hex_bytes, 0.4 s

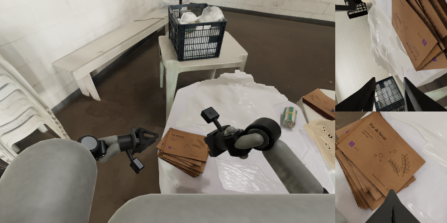R 141 506 336, -29 83 48, 86 0 51, 0. L -55 521 365, 87 30 39, -36 93 10, 35. Base. Camera 631, -1 72 70, 100 1 0

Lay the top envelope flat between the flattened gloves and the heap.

800800800800800800FFF8008008008008008009D68E281A809
